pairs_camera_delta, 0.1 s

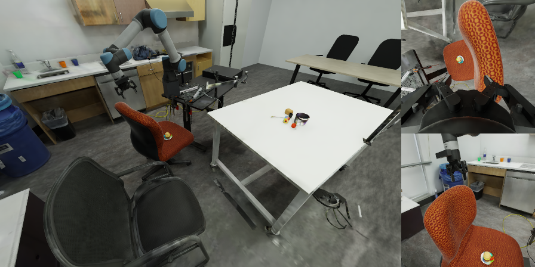R -538 -294 1166, 20 67 71, -79 54 -28, 85. Camera 1545, 0 -77 -63

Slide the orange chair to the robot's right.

position x=-39 y=+59 z=-34 rotation rx=-1.5 ry=-12.1 rz=-5.9 grip=+1
